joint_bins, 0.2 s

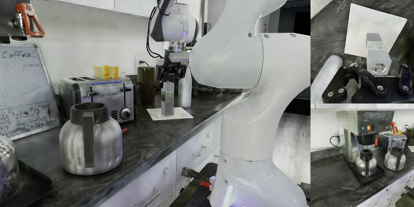R joints -63 5 20 -131 2 150 -15, 430 -401 144, 21 -14 -97, 53 85 -1, 72. Camera -99 511 313, 54 -81 -23, -83 -55 0

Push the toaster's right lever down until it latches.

130 110 127 123 144 120 115 204
